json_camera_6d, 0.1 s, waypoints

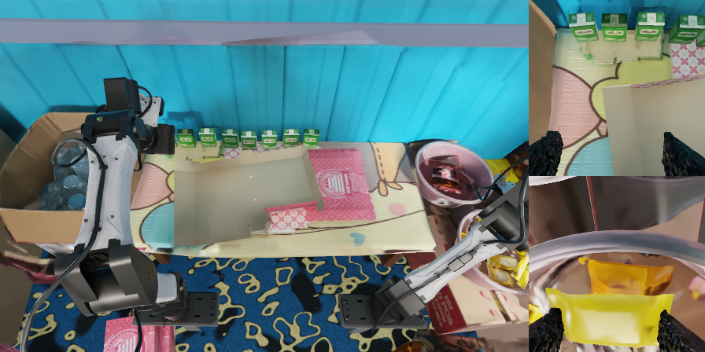R 663 137 884, -4 57 82, 100 7 1, 59. L -260 -84 757, -1 -3 100, 100 2 1, 64. Camera 854, 1 -55 -83
{"right": {"position": [0.663, 0.137, 0.884], "rotation": [0.053, -0.822, 0.567, 0.998, 0.068, 0.006], "gripper": 0.059}, "left": {"position": [-0.260, -0.084, 0.757], "rotation": [0.016, -0.999, -0.028, 1.000, 0.016, 0.010], "gripper": 0.064}}

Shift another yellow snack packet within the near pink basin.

{"right": {"position": [0.667, 0.140, 0.894], "rotation": [0.053, -0.829, 0.556, 0.998, 0.054, -0.015], "gripper": 0.057}, "left": {"position": [-0.260, -0.084, 0.758], "rotation": [0.024, -0.999, -0.041, 1.000, 0.023, 0.012], "gripper": 0.065}}
